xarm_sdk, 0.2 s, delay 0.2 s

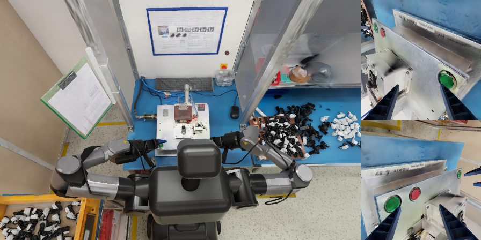R 281 -118 155, 20 68 -71, -15 73 66, 62. L 296 129 152, 34 -70 -63, 1 68 -74, 62. Camera -161 46 1213, 50 -3 -87, -5 -100 0
right.set_servo_cartesian([280.8, -118.3, 154.9, 136.8, 14.6, 178.6])
right.set_gripper_position(521)
left.set_servo_cartesian([295.9, 129.5, 152.1, -130.7, 13.7, -165.7])
left.set_gripper_position(522)

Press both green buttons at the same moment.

right.set_servo_cartesian([275.7, -123.8, 174.5, 137.1, 14.7, 178.6])
right.set_gripper_position(529)
left.set_servo_cartesian([290.3, 134.4, 173.2, -130.7, 14.0, -165.9])
left.set_gripper_position(531)
